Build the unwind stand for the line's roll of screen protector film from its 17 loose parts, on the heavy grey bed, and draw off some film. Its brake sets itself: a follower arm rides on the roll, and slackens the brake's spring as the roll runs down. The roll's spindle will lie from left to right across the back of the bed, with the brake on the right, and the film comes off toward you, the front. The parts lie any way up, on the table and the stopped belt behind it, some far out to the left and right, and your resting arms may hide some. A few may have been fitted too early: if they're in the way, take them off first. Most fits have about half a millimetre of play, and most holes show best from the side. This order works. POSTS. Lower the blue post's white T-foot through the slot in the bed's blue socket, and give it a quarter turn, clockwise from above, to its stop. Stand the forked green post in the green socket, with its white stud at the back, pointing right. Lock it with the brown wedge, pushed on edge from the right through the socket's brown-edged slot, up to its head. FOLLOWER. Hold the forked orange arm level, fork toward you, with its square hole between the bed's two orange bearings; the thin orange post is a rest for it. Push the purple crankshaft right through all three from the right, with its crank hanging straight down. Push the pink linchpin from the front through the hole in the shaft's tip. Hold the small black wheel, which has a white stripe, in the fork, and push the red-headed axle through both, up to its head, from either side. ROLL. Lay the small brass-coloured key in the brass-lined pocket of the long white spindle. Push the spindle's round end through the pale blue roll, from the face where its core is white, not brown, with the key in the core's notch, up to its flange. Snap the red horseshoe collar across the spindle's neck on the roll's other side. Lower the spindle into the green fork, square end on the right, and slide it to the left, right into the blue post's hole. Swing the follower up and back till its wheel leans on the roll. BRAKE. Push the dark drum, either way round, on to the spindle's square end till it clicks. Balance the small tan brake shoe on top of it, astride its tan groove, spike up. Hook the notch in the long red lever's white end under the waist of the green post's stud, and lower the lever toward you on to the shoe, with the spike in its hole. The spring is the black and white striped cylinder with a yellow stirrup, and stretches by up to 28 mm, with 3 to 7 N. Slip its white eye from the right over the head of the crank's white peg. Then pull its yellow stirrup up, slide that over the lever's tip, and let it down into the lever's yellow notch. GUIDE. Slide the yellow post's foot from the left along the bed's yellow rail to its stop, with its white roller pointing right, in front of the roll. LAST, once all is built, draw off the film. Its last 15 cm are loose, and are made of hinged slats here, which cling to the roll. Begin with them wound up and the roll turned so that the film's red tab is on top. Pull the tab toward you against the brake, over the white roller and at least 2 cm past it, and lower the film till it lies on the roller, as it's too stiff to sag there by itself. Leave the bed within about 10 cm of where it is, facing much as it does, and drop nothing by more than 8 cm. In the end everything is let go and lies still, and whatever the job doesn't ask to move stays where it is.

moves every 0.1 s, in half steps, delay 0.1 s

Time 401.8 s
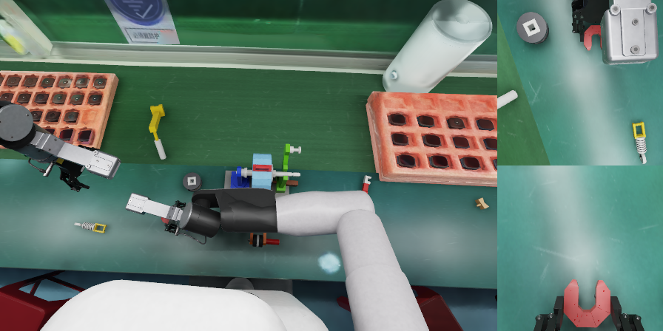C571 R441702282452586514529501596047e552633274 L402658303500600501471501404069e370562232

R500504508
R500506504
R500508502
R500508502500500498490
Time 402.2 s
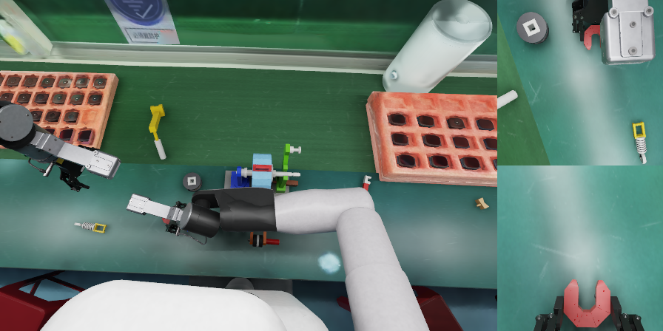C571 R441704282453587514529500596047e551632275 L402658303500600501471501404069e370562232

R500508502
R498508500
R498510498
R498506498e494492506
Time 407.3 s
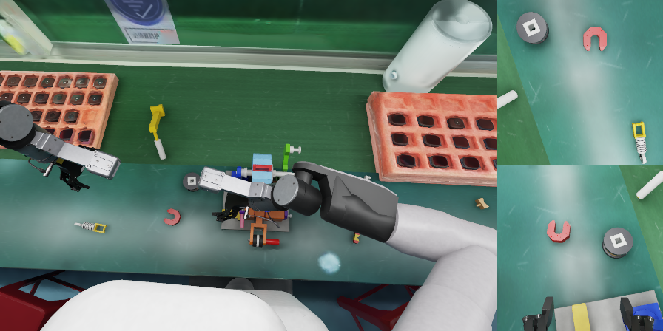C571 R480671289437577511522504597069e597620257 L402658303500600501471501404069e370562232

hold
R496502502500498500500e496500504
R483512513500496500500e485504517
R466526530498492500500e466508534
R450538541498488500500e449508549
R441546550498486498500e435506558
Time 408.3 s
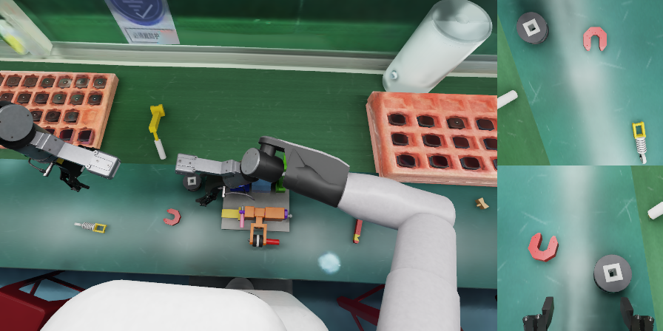C571 R464685301439579499505505600069e578621273 L402658303500600501471501404069e370562232

R459548545507478484500e412482543
R468538540509482485500e424480535
R478526531507486488500e441482524
R489516521506492492500e463488514
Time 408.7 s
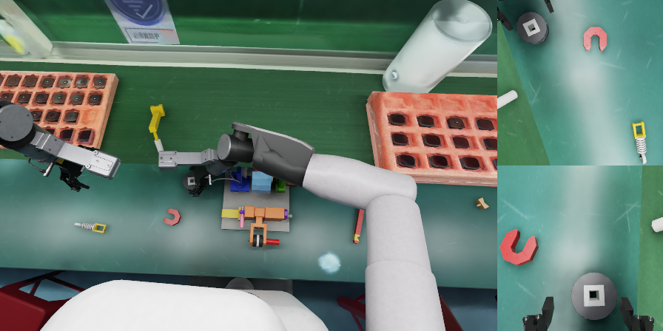C571 R456694309447585494492501600069e563619281 L402658303500600501471501404069e370562232

R495504510e484494505
hold
hold
hold
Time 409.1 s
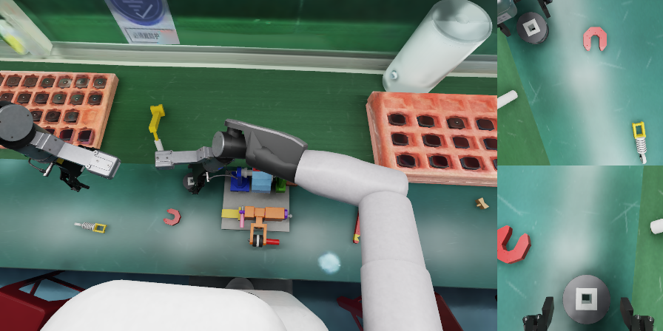C571 R455695311449586495489500599069e559618282 L402658303500600501471501404069e370562232

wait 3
R498502500e496504498
R492506498500496500500e494520492
R488510497500496502500e491540483
R486518495500498504500e490558473
R492526493e490566465
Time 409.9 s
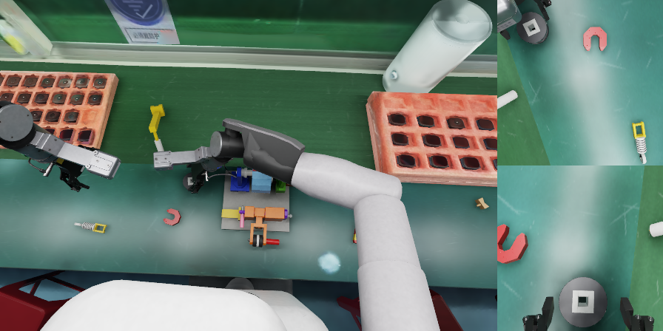C571 R454697311450586495487498599069e558622280 L402658303500600501471501404069e370562232

R500532492e488566461
R506536494494504500500e487560459
R510534495494506498500e490548465
R508524494494506500500e493532476
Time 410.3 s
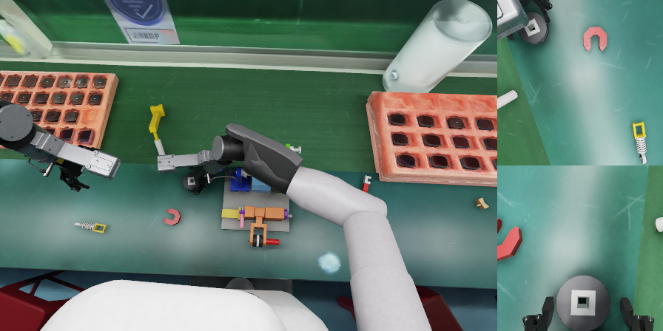C571 R455702312450587495487498599069e556633273 L402658303500600501471501404069e370562232

R502510494e497514488
R502504498
hold
hold
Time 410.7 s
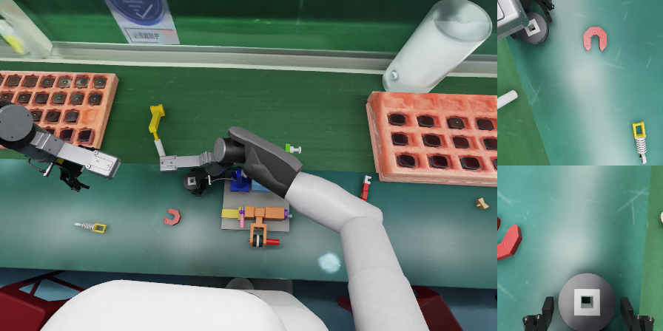C571 R455704311450586495489500599069e555636271 L402658303500600501471501404069e370562232

hold
R500504500
R498508500
R496508498
R494508498
R494508498
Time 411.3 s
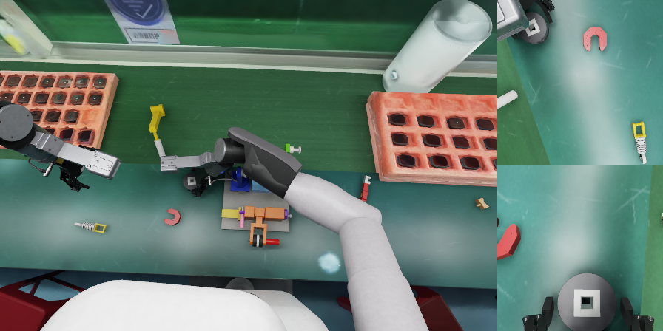C571 R455705311450586494490500599069e554637271 L402658303500600501471501404069e370562232

R494508498
R494508498
R496510498
R496510498
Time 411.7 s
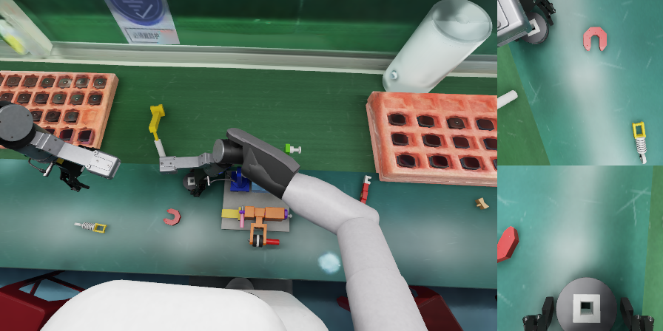C571 R454707311449586495490500599069e553637271 L402658303500600501471501404069e370562232

R498506498
hold
hold
hold
R498502498500498500472
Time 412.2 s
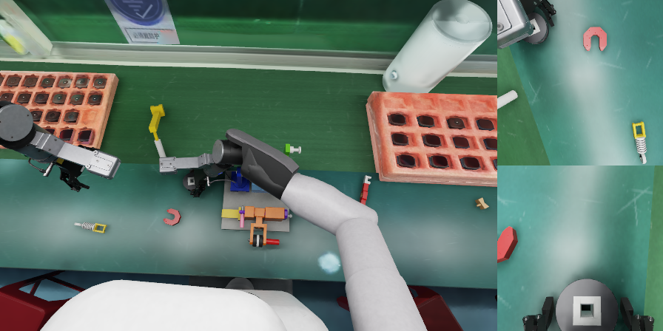C571 R454708311450586494490500599069e553637270 L402658303500600501471501404069e370562232

R498502498502498500472
R498502500500500500481
R500500500500500500485
R500500500500500500485
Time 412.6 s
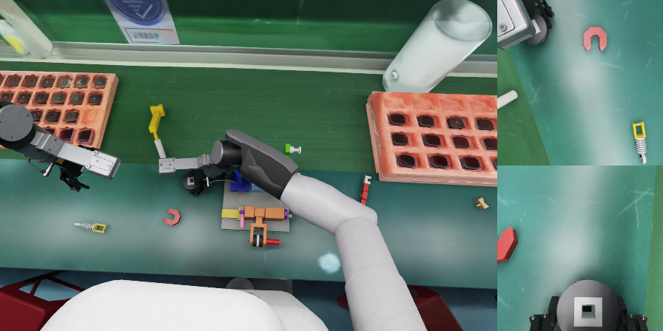C571 R453708311449586495489500599057e553637271 L402658303500600501471501404069e370562232

R500500500500500500485
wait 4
R500460500
R500420500
R496394506
R498392508
R498432506
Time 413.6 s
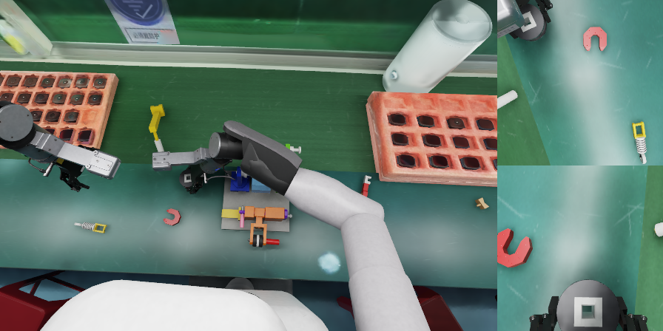C571 R454694310450586494489501599057e555634273 L402658303500600501471501404069e370562232

R498472508
R500496502
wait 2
R500452502
R500408502
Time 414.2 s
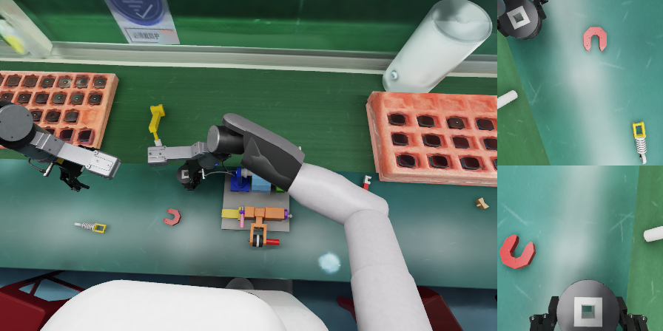C571 R454687310450586494489501599057e556631275 L402658303500600501471501404069e370562232

R496380506
R498380506
R498426506
R498472508e503478512
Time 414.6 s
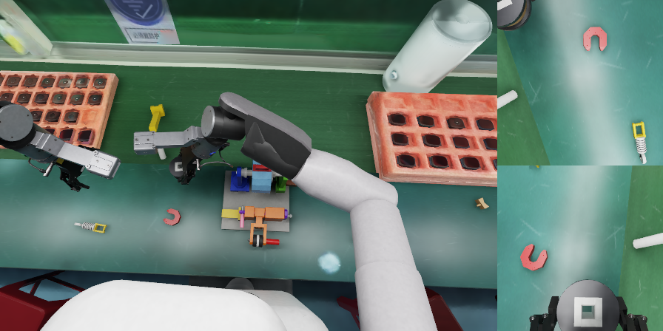C571 R453667310450586494489501599057e557623280 L402658303500600501471501404069e370562232

Re502490506
R502500504
hold
hold
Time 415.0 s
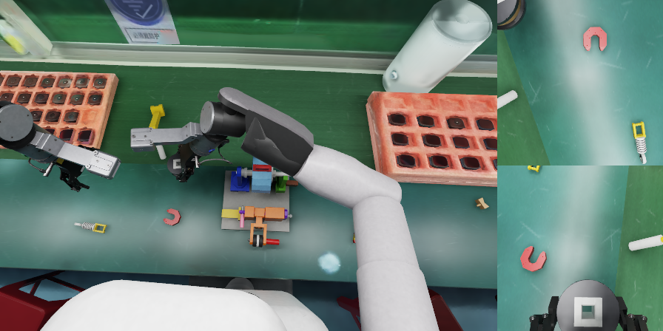C571 R453665310449586494489500599057e558621281 L402658303500600501471501404069e370562232

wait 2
R506498506e506498500
R523492515506498504490e526498496
R548484527512496507490e553496489
R574474536517494511490e581494479
R599468538521492511490e600492466
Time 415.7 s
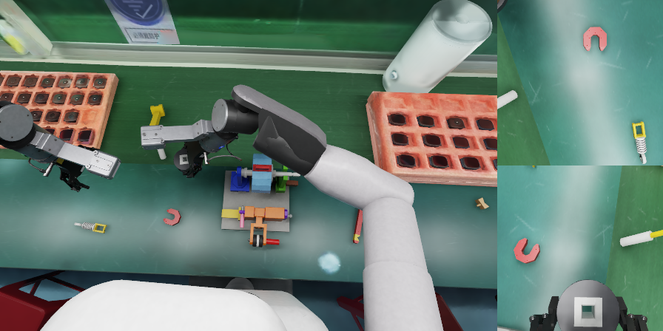C571 R459663314446584498486493599057e565620279 L402658303500600501471501404069e370562232

R618462533527488510490e613486453
R632458524531486508490e620480439
R641456511534486504490e622472424
R642454493536484500490e617464413
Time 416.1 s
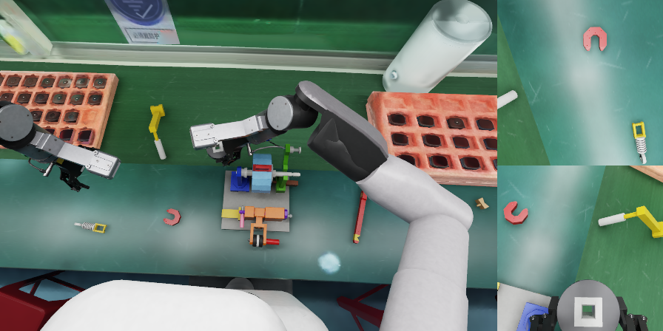C571 R482655320440580509477473593057e586617269 L402658303500600501471501404069e370562232

R637458478534480494490e604456405
R626464464531480488490e588452404
R612468457529480484490e574450405
R595476452525482484490e559452410
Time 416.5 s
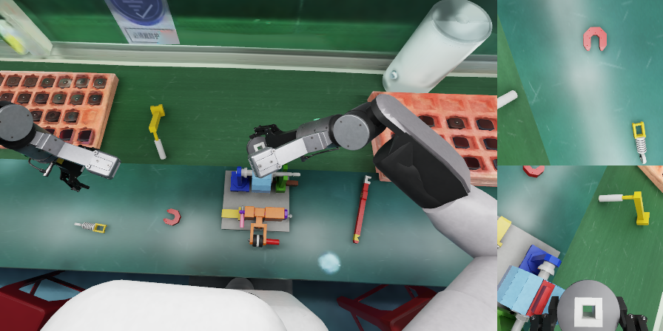C571 R507646315441579519462453580057e606608252 L402658303500600501471501404069e370562232

R577482455519484485490e543458421
R556490463513488487490e528468440
R533494476507492492490e516480465
R513500489e505492484
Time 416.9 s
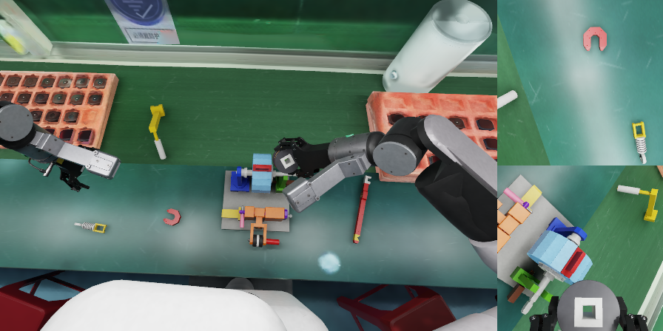C571 R521642307446581522450448569057e614601238 L402658303500600501471501404069e371562232

R504500498
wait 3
L498500500e502498502
L494504496500498502500e500500498
L488508493500494502500e495506490
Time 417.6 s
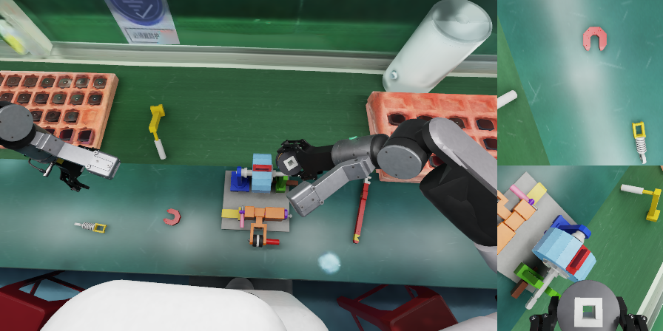C571 R522642306447582523448448568057e615600237 L401658303500600501471501404069e370562232

L481514487500490500500e493512484
L477518483500486498500e491516477
L477524479500484498500e488522473
L481528477500484498500e486528471
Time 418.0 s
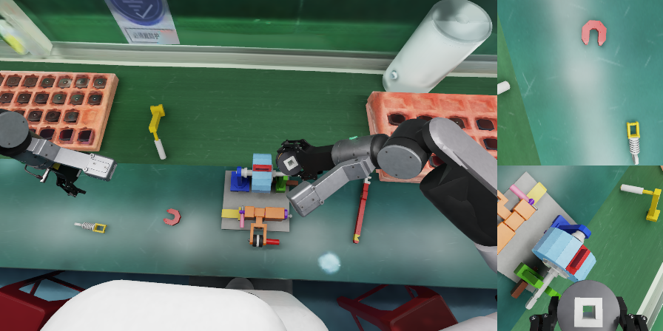C571 R522642306447582523448448568057e615600237 L397661300500600501479501402069e369564229

L486534473500484496500e486534471
L492540472500486496500e486538471
L502544472500486494500e488542475
L514548473500488492500e489548479
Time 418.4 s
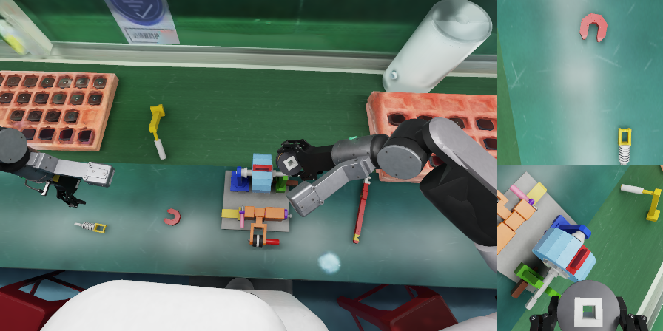C571 R522642306447582523448448568057e615600237 L394669294501600500490500401069e367571224

L524550474498490492500e489552485
L539552478498492492500e492554494
L549552481498496492500e494556500
L559550484498500492500e496556508
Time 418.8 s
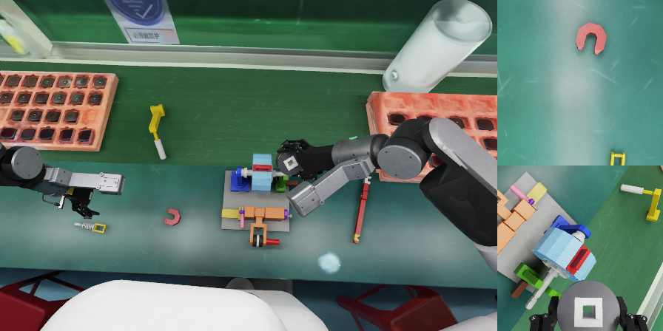C571 R522642306447582523448448568057e615600237 L399679289506600498497499400069e365581221

L566546490500504494500e499552516
L570540492500506494500e501548524
L572536492500508496500e504544530
L570532494500512498500e504538536
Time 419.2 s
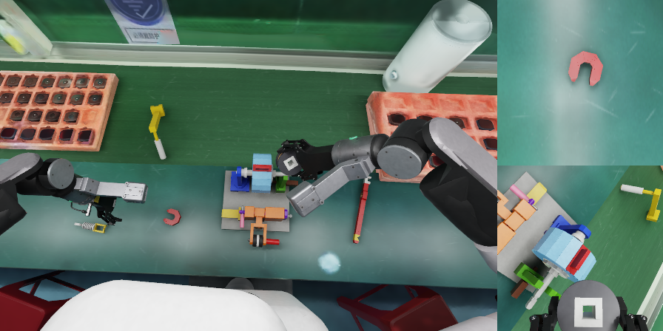C571 R522642306447582523448448568057e615600237 L411688286509600497494498400069e365591225

L570528496500514500500e507532542
L560520500502516502500e509524546
L554514501502516504500e509516546
L544512501504516506500e511510543
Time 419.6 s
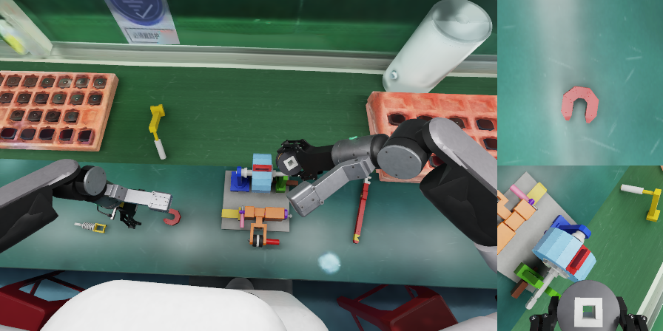C571 R522642306447582523448448568057e615600237 L423694285508600496485497401069e366597232

L538510502504516506500e511506541
L530508500504514506500e510502537
L522504503504512508500e510498535
L516502503502512508500e510496529
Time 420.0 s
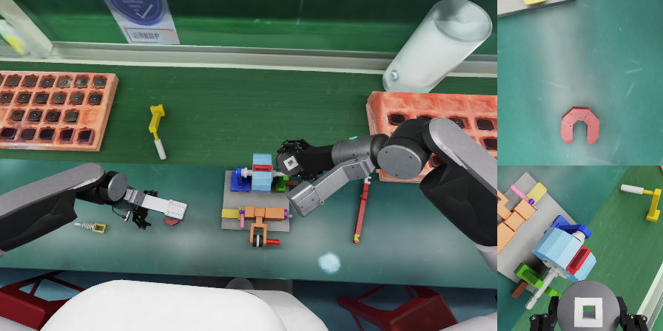C571 R522642306447582523448448568057e615600237 L429696284503600498476499403069e368598240

L512502503502510506500e507496524
L506502502502506504500e505496516
Le502496508
Le500498504
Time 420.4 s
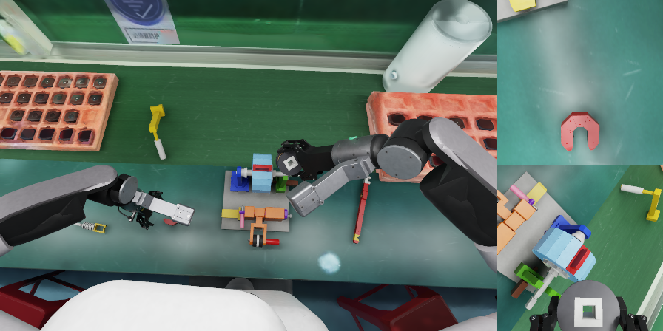C571 R522642306447582523448448568057e615600237 L431697285499600499471499404069e369597244

hold
hold
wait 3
L506504500e502506504
L518516497502502502500e507522512
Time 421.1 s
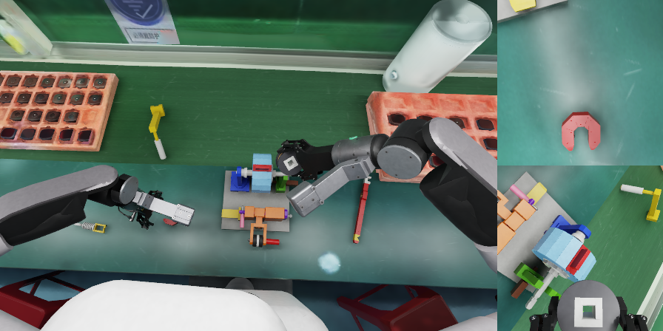C571 R522642306447582523448448568057e615600237 L431697285499600500471499404069e369598245

L534528492e513542517
L545536481e517554517
L545536479498500496500e517554511
L533526482e512540503
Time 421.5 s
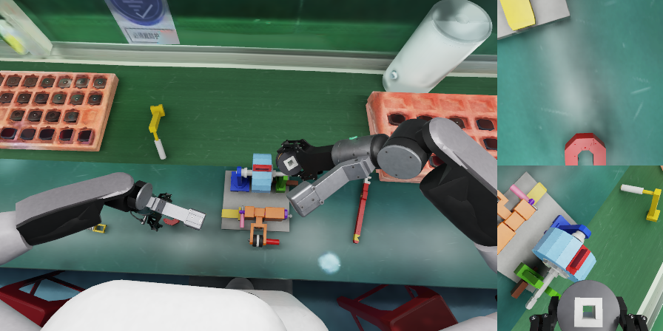C571 R522642306447582523448448568057e615600237 L438702283498600501470501405069e372605247

L513512491e506520502
L504504498
hold
hold
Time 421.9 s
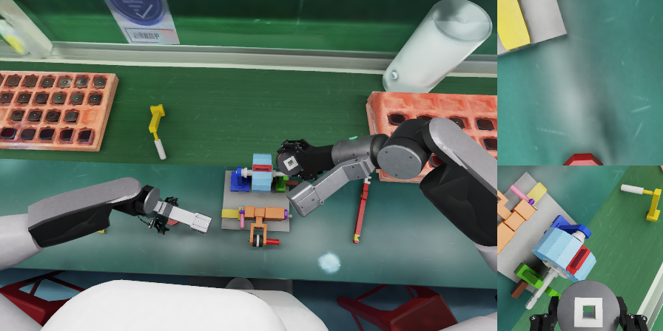C571 R522642306447582523448448568057e615600237 L441704282499600501470500405069e373609247

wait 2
L498504500
L498508500
L500510500
L500510500
L500510498
L500508498
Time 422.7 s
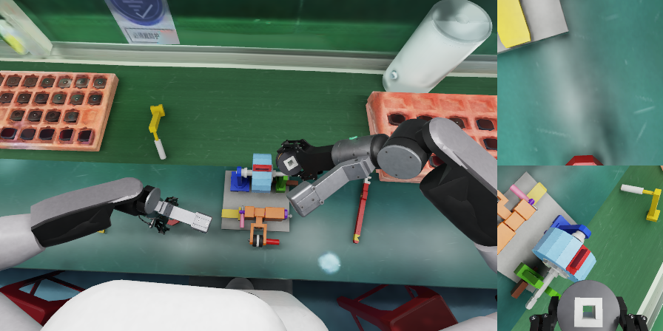C571 R522642306447582523448448568057e615600237 L441706282499600501470501404069e373609248

L500508498498500500487
L500510500498500500487e503496510
L500510498500500500492e503494510
L500504500
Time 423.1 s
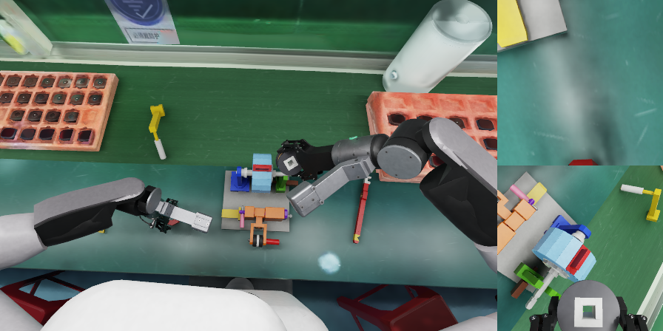C571 R522642306447582523448448568057e615600237 L441707282499600500471500404058e374610248

hold
hold
hold
L502500500500500500474
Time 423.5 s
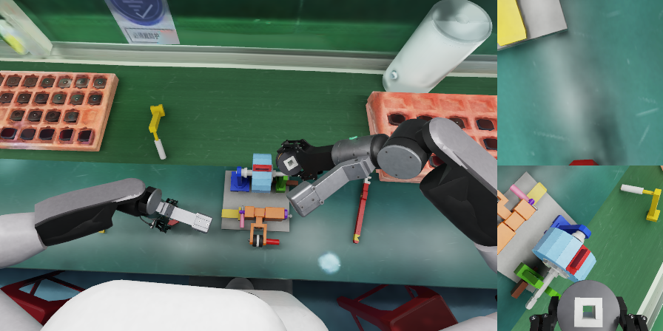C571 R522642306447582523448448568057e615600237 L441708282499600500471500404058e374609249

L502500500500500500474
L502500500500500500484
L500500500500500500485
L500500500500500500485
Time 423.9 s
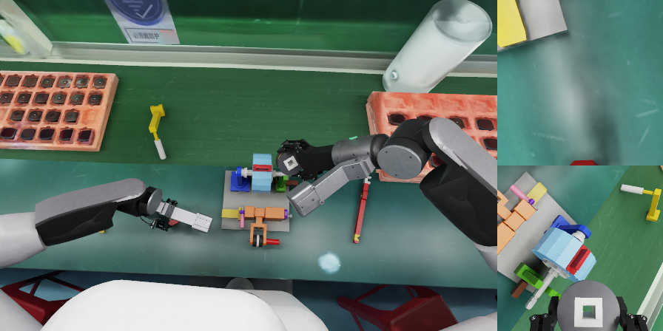C571 R522642306447582523448448568057e615600237 L441708282499600500471500404047e374609249

L500500500500500500485
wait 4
L500460500
L500420500
L500438508
L501476510
L498498502
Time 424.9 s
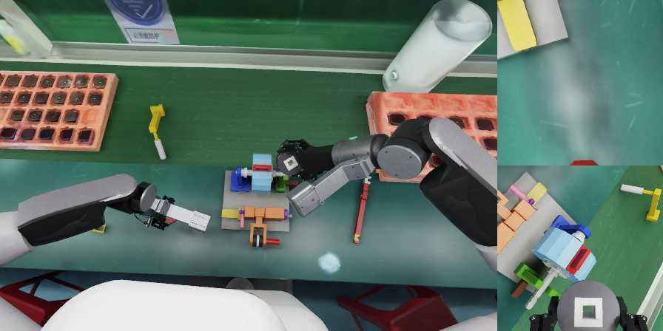C571 R522642306447582523448448568057e615600237 L441698282499600500470500405047e372605248

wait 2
L504500498498502498490e498500498
L517496491493504490490e498502492
L535492486489508479490e495506486
L549484483486510471490e493508478
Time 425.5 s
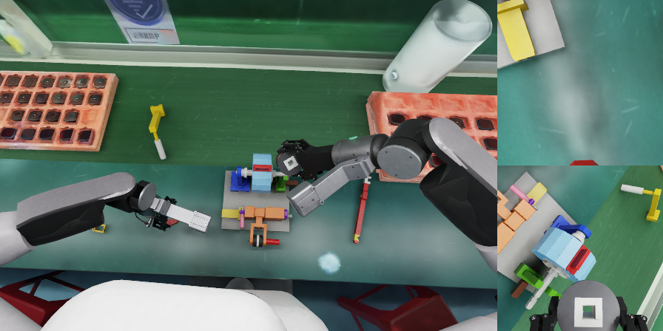C571 R522642306447582523448448568057e615600237 L444697280505600497468499405047e372605247

L561474482488512463490e492510474
L569462482487512457490e492508470
L567450484489512453490e492506470
L566438492493512450490e492504468
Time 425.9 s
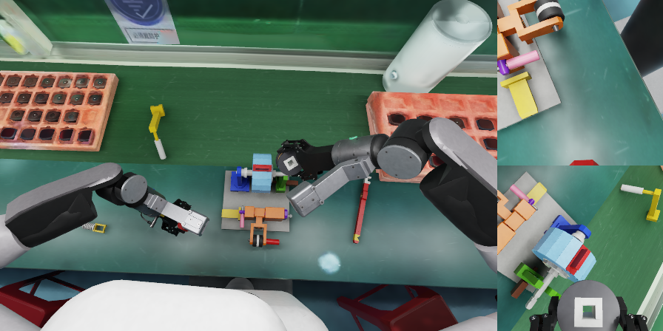C571 R522642306447582523448448568057e615600237 L458690276532594485458500409047e371607242

L558430498495510450490e492502470
L546428505499506454490e492502474
L533434508502504462490e495500476
L522448507502504472490e495500484
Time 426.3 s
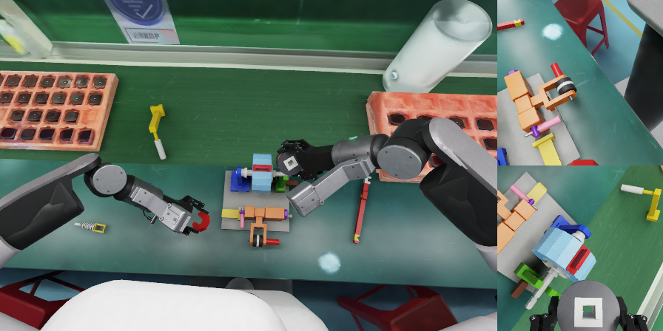C571 R522642306447582523448448568057e615600237 L470675275561577480454513412047e369607237

L512468505501502484490e498500492
L504488504500500494490e500500496
hold
hold
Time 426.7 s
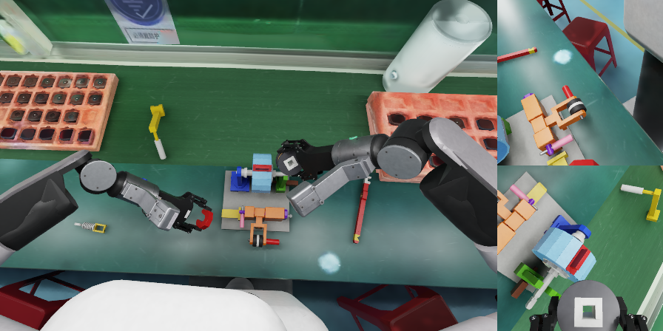C571 R522642306447582523448448568057e615600237 L473669276568570479454518413047e369608236

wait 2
L508500507502500494490e502508502
L530498528503500480490e513530513
L555496555502498464490e528560524
L575494576503494450490e544586531
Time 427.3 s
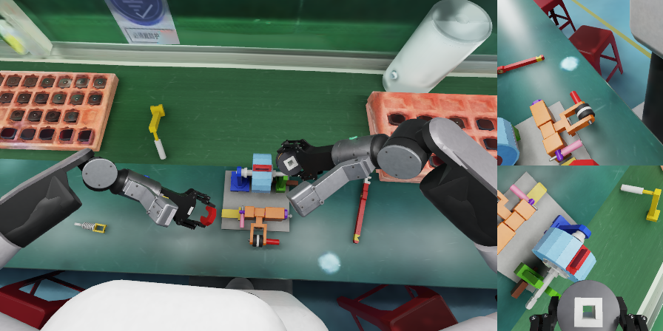C571 R522642306447582523448448568057e615600237 L477669279575564480456524414047e371612237

L585492585502490440490e560600528
L581492585500486434490e571606522
L569496578500482436490e579602511
L554502565499480444490e576588501
